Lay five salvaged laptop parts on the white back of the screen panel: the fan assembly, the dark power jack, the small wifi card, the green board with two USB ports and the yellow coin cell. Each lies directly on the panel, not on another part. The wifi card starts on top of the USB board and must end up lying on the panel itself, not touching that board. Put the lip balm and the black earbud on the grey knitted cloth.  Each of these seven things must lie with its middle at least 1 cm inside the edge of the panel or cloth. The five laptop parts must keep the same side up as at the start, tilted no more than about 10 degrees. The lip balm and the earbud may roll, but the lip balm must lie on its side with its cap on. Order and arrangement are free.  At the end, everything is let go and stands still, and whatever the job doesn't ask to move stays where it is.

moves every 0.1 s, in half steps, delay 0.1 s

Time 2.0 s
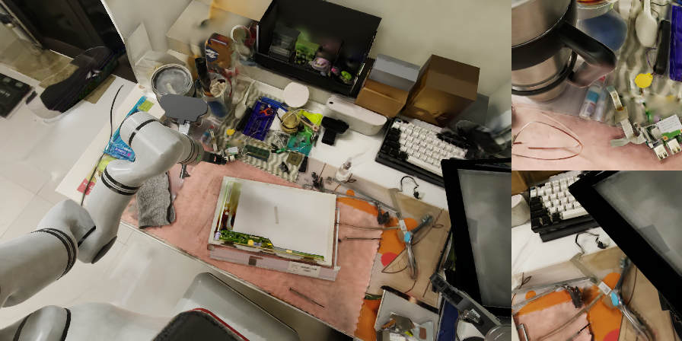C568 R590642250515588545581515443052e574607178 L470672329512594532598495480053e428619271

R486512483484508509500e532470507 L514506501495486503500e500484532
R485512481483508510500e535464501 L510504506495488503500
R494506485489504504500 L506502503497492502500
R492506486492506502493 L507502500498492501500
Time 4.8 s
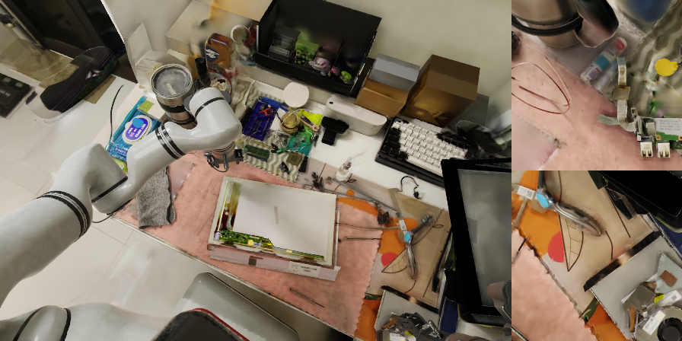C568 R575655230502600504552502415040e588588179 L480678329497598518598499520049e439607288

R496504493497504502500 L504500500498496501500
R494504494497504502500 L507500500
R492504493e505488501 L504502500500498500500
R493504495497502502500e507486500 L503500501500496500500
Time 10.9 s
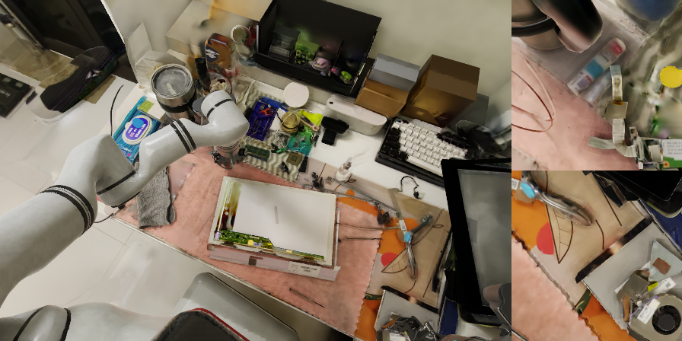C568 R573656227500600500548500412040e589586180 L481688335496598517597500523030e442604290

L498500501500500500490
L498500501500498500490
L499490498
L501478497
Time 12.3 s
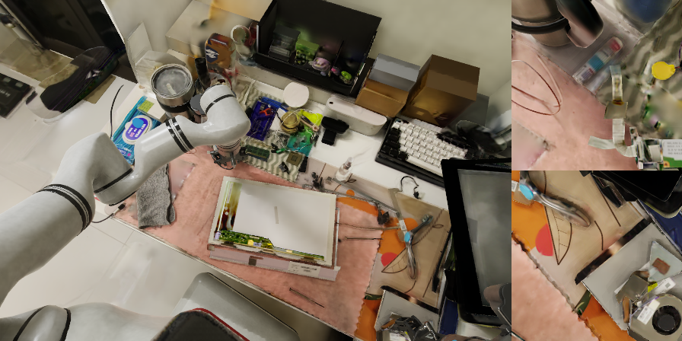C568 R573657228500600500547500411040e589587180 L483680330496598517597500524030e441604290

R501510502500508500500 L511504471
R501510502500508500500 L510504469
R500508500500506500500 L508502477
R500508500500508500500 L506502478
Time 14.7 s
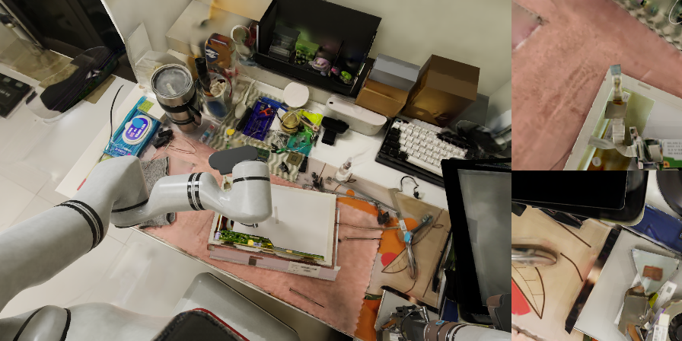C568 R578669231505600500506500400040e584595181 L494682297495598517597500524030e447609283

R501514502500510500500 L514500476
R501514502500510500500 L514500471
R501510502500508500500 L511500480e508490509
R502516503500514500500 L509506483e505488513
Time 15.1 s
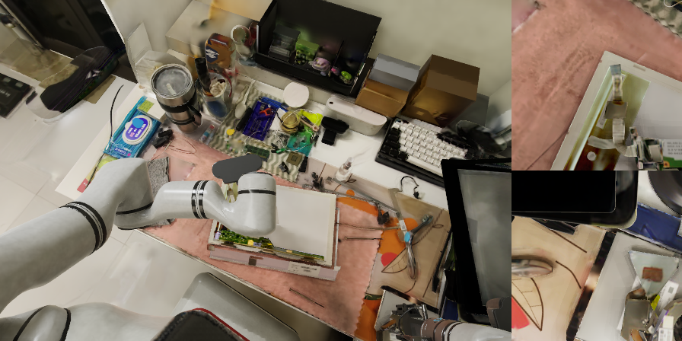C568 R578672232505600500499500400040e583597181 L496682292495599517597501524030e449609283

R505522504499520498500 L508510491
R502522503499516498500 L506512490
R501520506502516499500 L507514492
R504518507502516499500 L503518494e501492509
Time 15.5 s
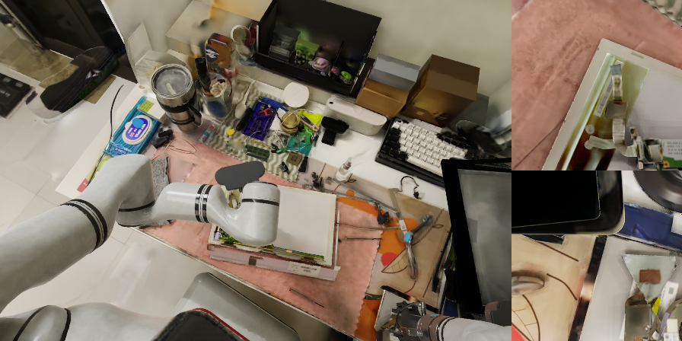C568 R579676233507600499485500401040e581599182 L497684291496598517597500524030e449608284

R503516501500512500500 L501516495e498488513
R500508500 L502504503500502500514
R497504499 L502500503500502500508
hold
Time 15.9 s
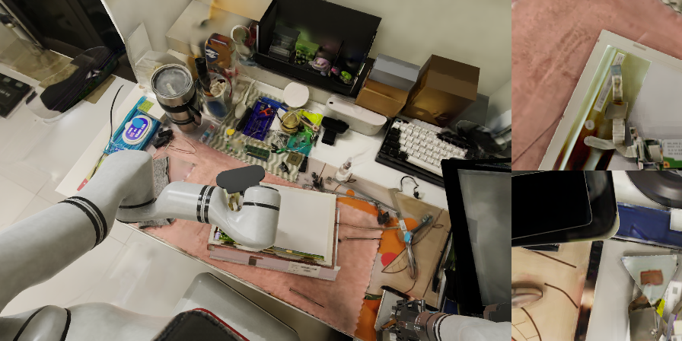C568 R580678233507600499480500402040e580601182 L497686290495599517597501523039e450607285

hold
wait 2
L502492499
L502486499
L503484501499500498500
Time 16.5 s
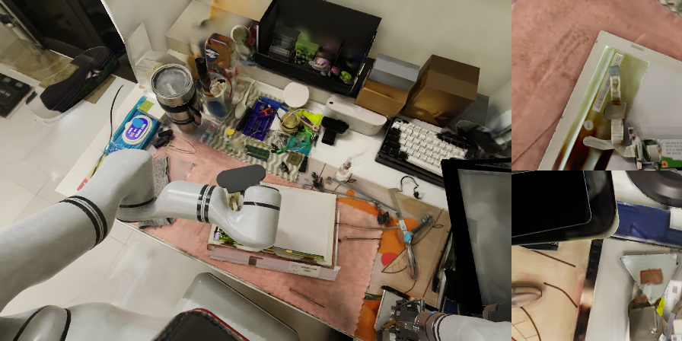C568 R580678233507600499480500402040e580601182 L497685290496599517597500523038e450607286

L503486501
L502488499497500499500e503482517
L502492499e504482519
L503494505497502499500
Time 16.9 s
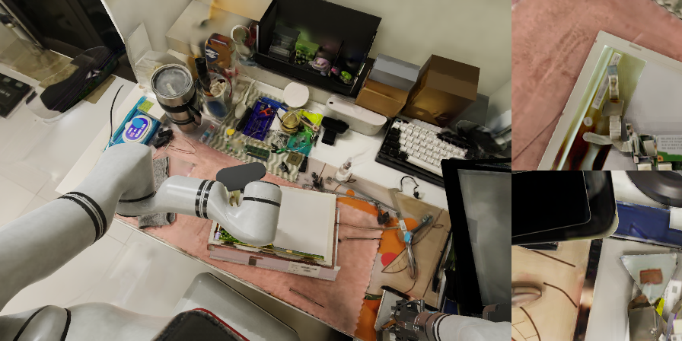C568 R580678233507600499480500402040e580601182 L498683290496599515597500523038e450605287

L505494504495504499500
L506492506492502498500
L506494506493500500500
L504496502
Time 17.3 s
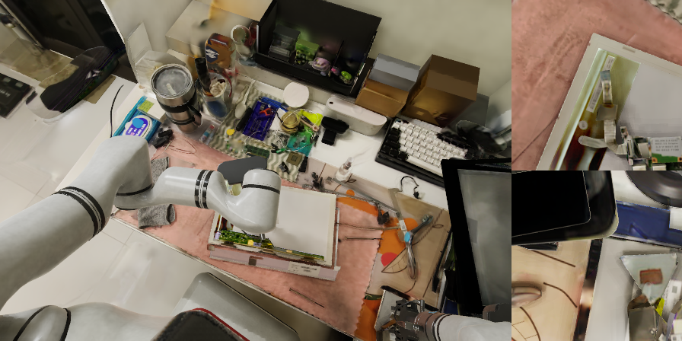C568 R580678233507600499480500402040e580601182 L499682290497599510598501521038e449603290

L505494501496502498500e496486514
L506494503494502497500e495484515
L505494509494502497500
L506494506492502498500
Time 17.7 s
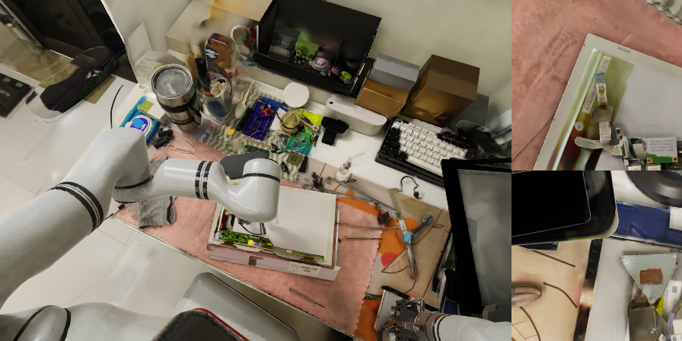C568 R580678233507600499480500402040e580601182 L500681291499600506598500519038e449601292

L505494504493500500500
L505494504495500499500
L506494503494502497500
L505496504
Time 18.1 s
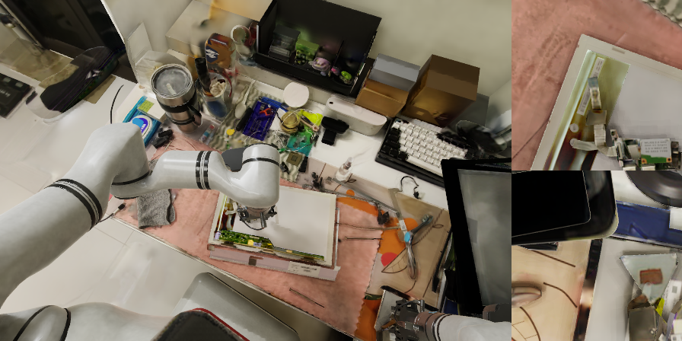C568 R580678233507600499480500402040e580601182 L501680291500600501598500518038e449599293

hold
hold
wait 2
R503500498 L501500502
R506502499 L499500503
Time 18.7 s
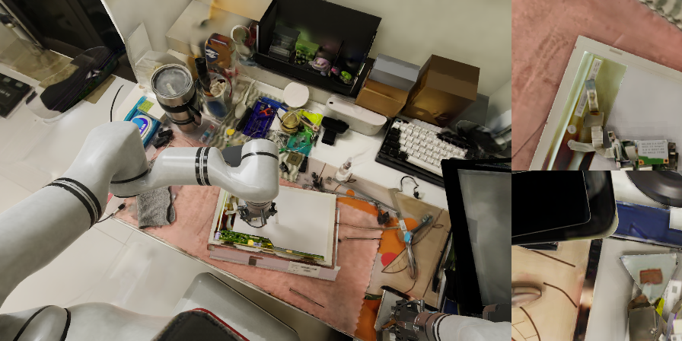C568 R580678233506600499480500402040e580601182 L501680292500600501598500518038e449599293

R508502498 L499502505498498501500
R511500498 L499502505
R509500499 L499502505
R509500499 L499502503
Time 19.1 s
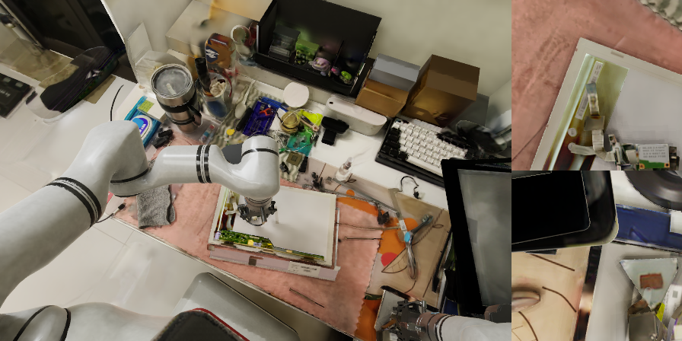C568 R581678233506600499480500402040e580600182 L501680293500600500598500519038e449599293

R508500498 L498502504
R510500497 L499502505
R511500498 L497504506500498500500
R509500499 L498504504
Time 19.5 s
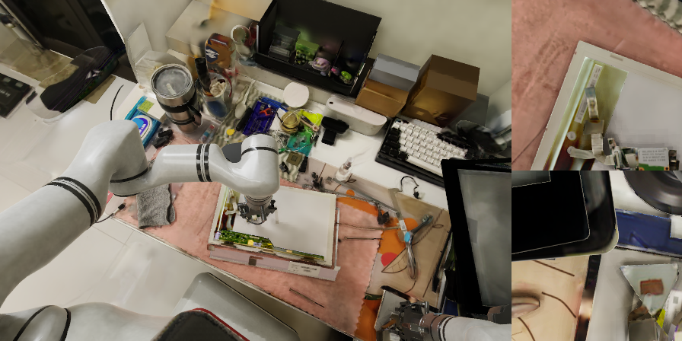C568 R583679232506600499480500402040e581600181 L501680294500600500598500519038e448599293

R509500499 L498504504
R508500498 L496504505
R508500498 L497504506500496500500
R509502499 L495504507
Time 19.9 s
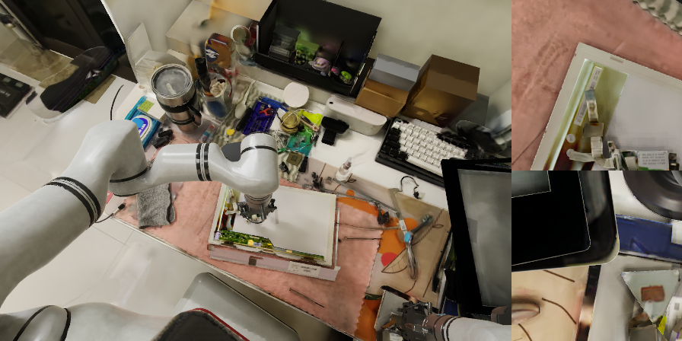C568 R584679232506600499480500402040e581600181 L500681294500600500598500520038e448599293

R509500499 L496502505
R509500499 L496502505
R509500499 L497504506
R510500497 L497504506
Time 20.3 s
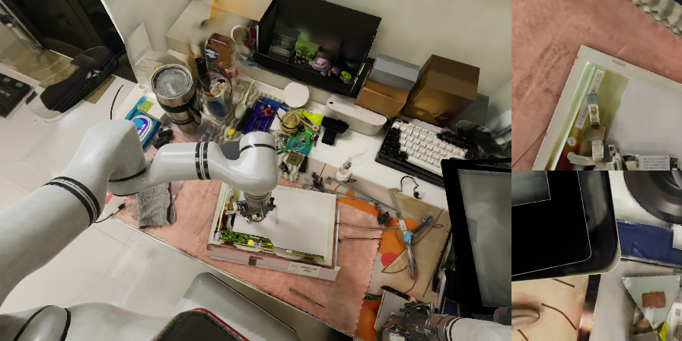C568 R585680232506600499480500402040e581599180 L500681295500600500598500520038e448599293

R510500497 L496504505
R508500498 L498504504
R507500500 L496504505500498500500
R509502499 L496504505
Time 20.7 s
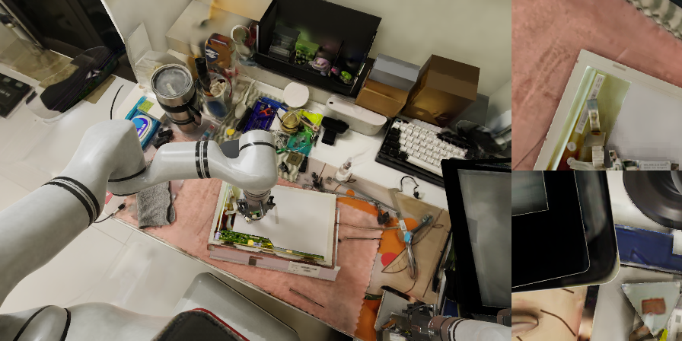C568 R587680231506600499480500402040e581599180 L500682296500600500598500521038e448599293

R509502499 L496504505500498500500
R509502499 L497504506
R509502499 L497504506
R506502499 L498504504501498502500
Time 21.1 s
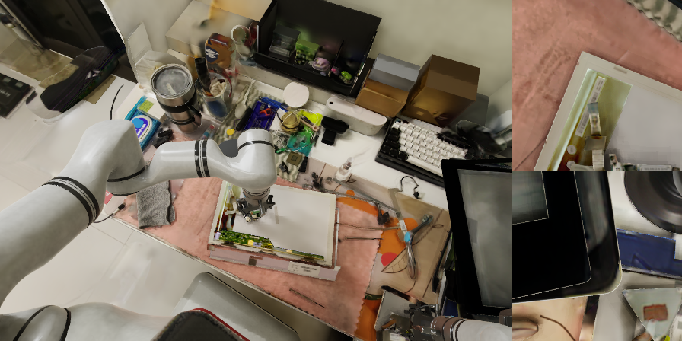C568 R588681231506600499480500402040e581599180 L500682297500600500598500521038e447599294

R504504500 L498504504
R506506499 L498504504500498500500
R506506499 L499506503
R503506498 L497506502
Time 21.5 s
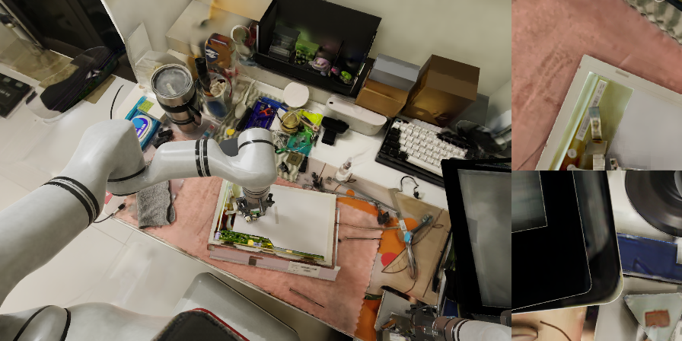C568 R589682231507600499480500402040e581599179 L500683298500600500597500523038e447599294

R500506500 L497506502
R500508500 L498506501
R500508500 L498506501
R500508500 L497508499
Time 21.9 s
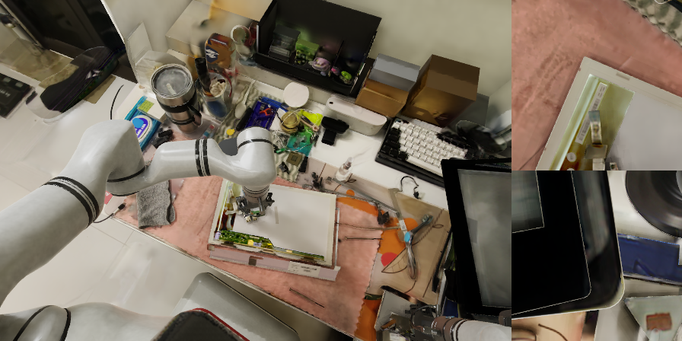C568 R590683231507600499480500402040e581600179 L499683299500600500597500523038e447599293

R500506500 L497508499
L496508498
L496508498
L496508498
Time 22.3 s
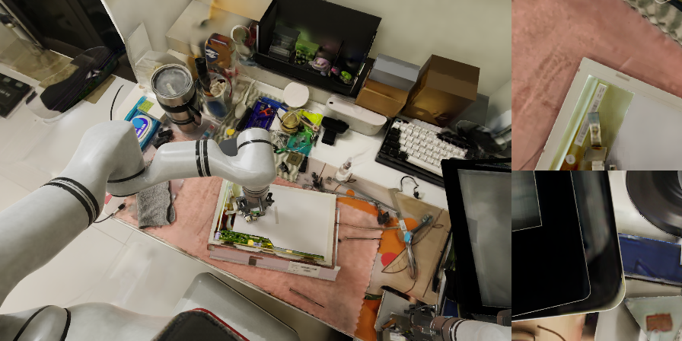C568 R590684231507600499480500402040e581600179 L499684299500600500597499523038e447599293

L497508499
L499510498
L500500500
hold
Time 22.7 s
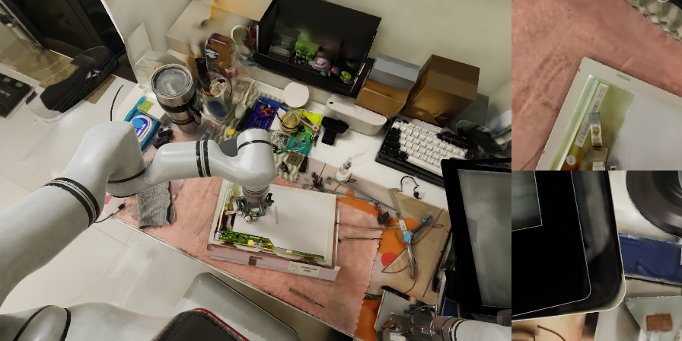C568 R590684231507600499480500402040e581600179 L499685299500600500597500523038e447599293

hold
hold
R500500500500500500488 L500502500500500500491
R500500500500500500488 L500504500500500500491
R500500500500500500475 L500502500500500500482
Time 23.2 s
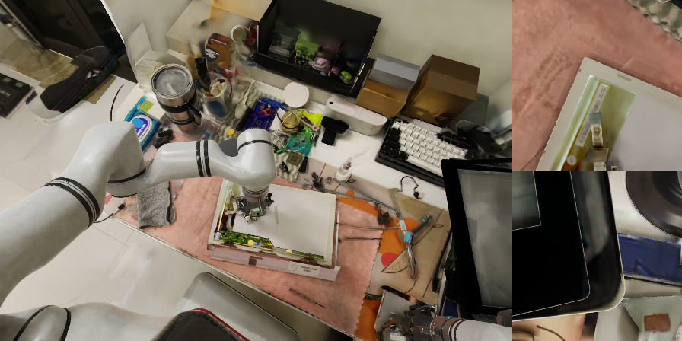C568 R590684231507600499480500402029e581600179 L499685299500600500597500523031e447599293

R500500500500500500481 L502502499500500500486
R500500500500500500484 L501502497500500500490
R500500500500500500484 L499502498500500500490
R500500500500500500485 L499502498500500500490
R500490500 L500494500
R499482503 L500488500
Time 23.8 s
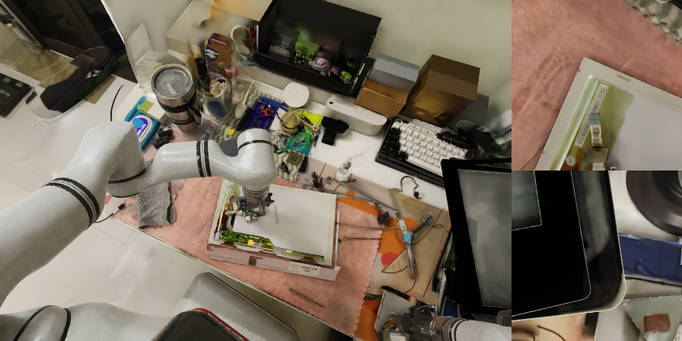C568 R589684230506600499480500402026e581600180 L499685299500600500597500523027e447599293

R496480509 L498486504
R493482516 L498488508
R491484517 L496488509
R492486514 L498490508
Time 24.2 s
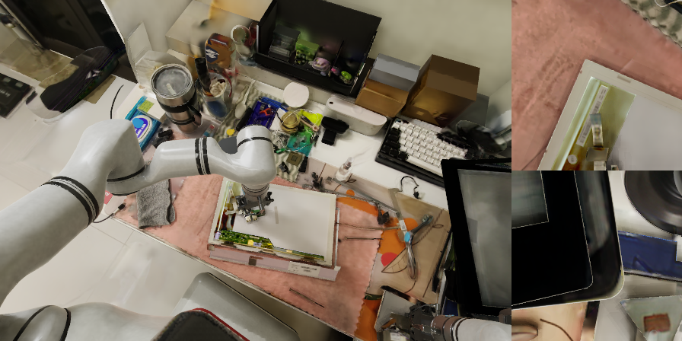C568 R588681232507600498480500402026e581599181 L499683299500600500597500523027e447598294

R492488514 L498490508
R493490511 L500492507
R494490513 L498492508
R494490510 L497492506
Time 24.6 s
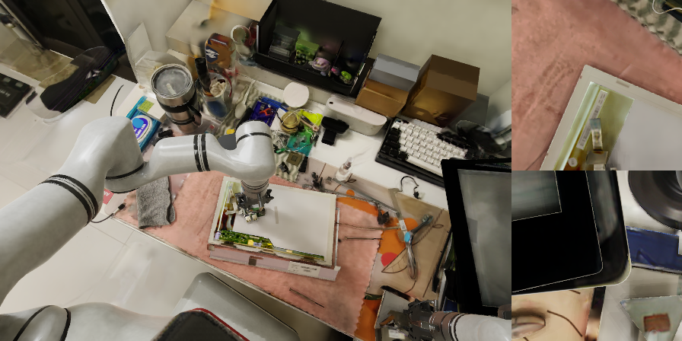C568 R587679233506600498480500402026e582599182 L499681300500600500597500523027e447598294

R494490513 L497494506
R494492510 L499494505
R494492510 L500494507
R494492510 L498492508
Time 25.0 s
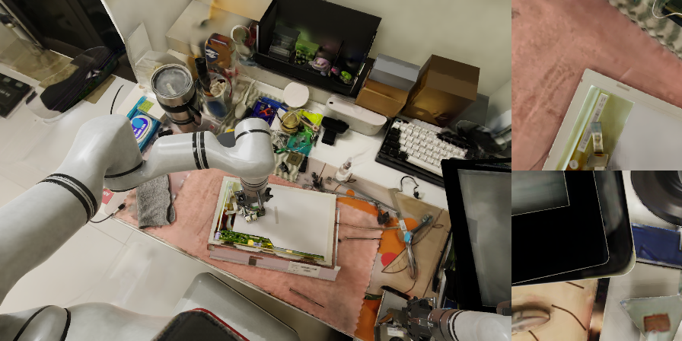C568 R586678234507600498480500402026e582599184 L499681301500600500597500523027e447597295

R495492512 L499492505
R494492510 L499494505
R494492510 L499494505
R494492510 L500494507
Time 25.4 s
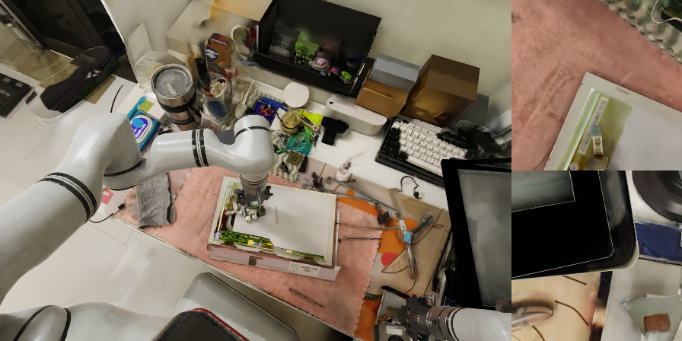C568 R585677235507600498480500402026e582599185 L498680302500600500597500523027e446597295

R494492510 L500492507
R494492510 L499492505
R494492510 L497494506
R496492509 L499494505
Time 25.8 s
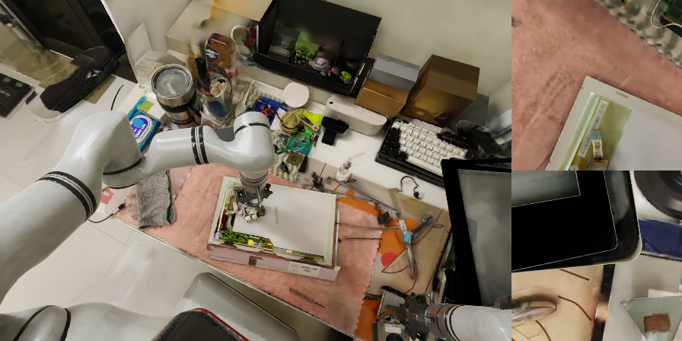C568 R584676236507600498480500402026e582599186 L498679303500600500597500523027e446596296

R497494506 L499496503
R499496505
R500498504
R500498504
R500498504
R500498504
hold
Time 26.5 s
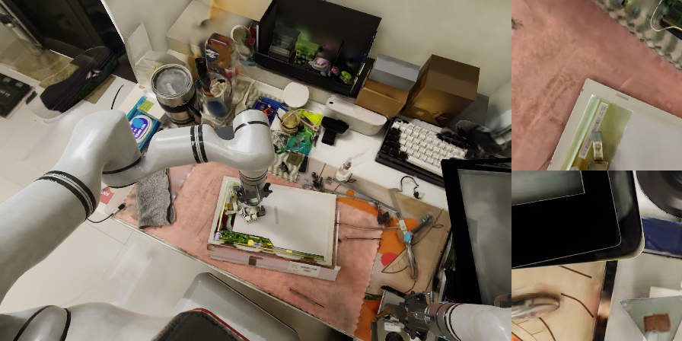C568 R584675237507600499480500402026e582599187 L498679303500600500597500523027e446596296

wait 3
R492500509500494500490 L499500503
R482502517500488500490 L499502505500502500490
R480502521500486500490 L497502506
R481502520500486500490 L499502505500504500490
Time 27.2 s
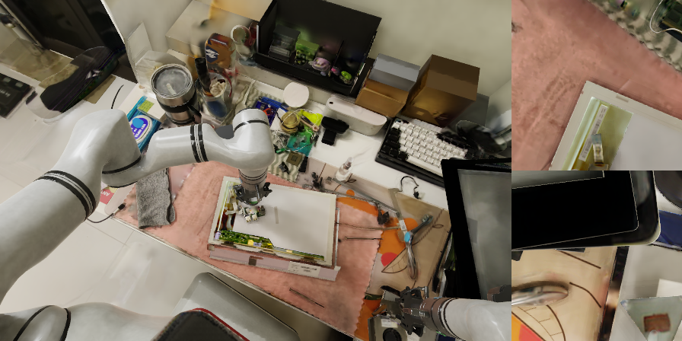C568 R581675240506600500487500401026e582599189 L498679304500600500597500522027e446596296

R481502520500486500490 L499502505
R480502521500486500490 L499502505
R481502523499484498490 L499502505500502500490
R481502523499484498490 L500504507
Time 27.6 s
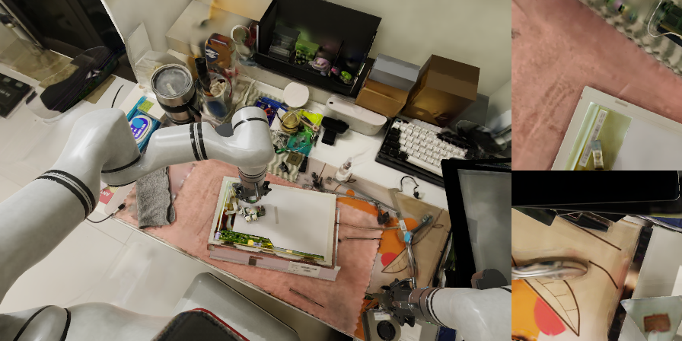C568 R577676245507600500497500400026e581599193 L497679305500600500598500520027e446595296

R480502521500486500490 L500502507500502500490
R488502511500492500490 L499502503
R489502513500492500490 L499502505500502500490
R485502518500488500490 L497502506500504500490
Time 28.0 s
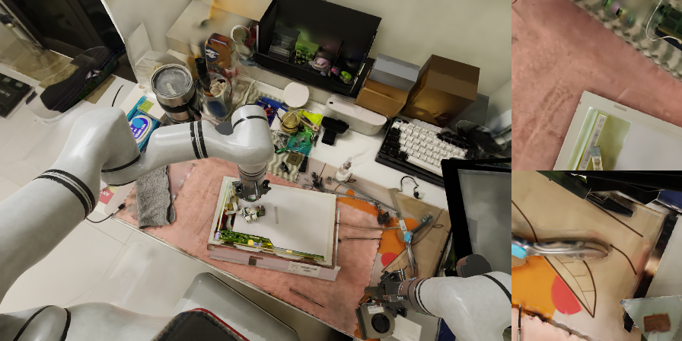C568 R574676248506600501505500400026e580599197 L497679306500600500598500519027e446595296

R480502521500484500490 L498502508
R480504521500484500490 L500504507500502500490
R480502521500486500490 L498504508500504500490
R487502514499492498490 L499502505
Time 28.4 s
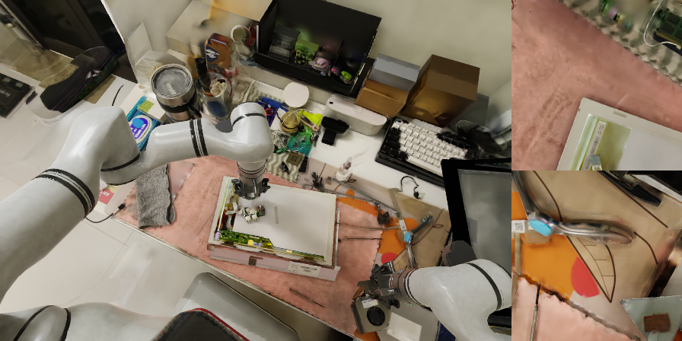C568 R570676252506600502516501401026e579599201 L497680307500600500599500516027e446595297

R489502513499490498490 L498502504
R484502516500488500490 L499504505
R480502521500486500490 L497504506500502500490
R480502521500486500490 L498502508500504500490
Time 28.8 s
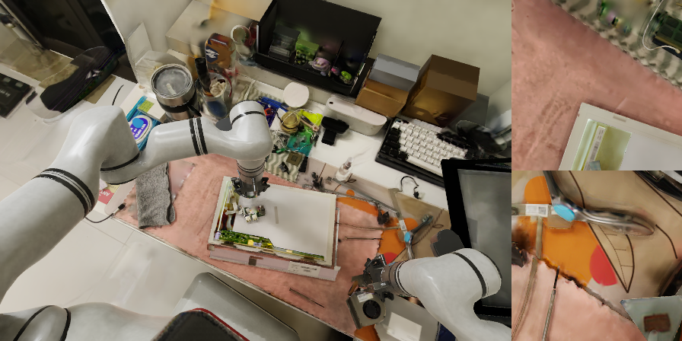C568 R567677256506600502524500403026e578599205 L496680308500600500599500515027e446595297

R480502521500486500490 L498504508
R486502512500490500490 L499502505
R485502513500490500490 L499502503502502499490
R484502516500488500490 L499502505
